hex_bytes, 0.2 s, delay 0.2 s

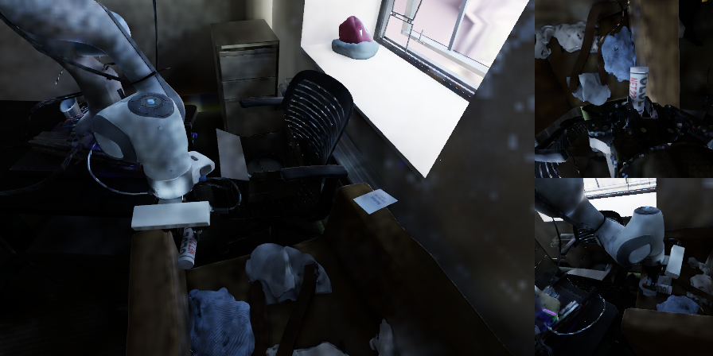R -188 564 408, 0 100 -1, -100 0 -8, 33. Camera 868, 0 68 73, 100 0 0

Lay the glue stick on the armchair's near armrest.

9D496187980E7FC86BDAC
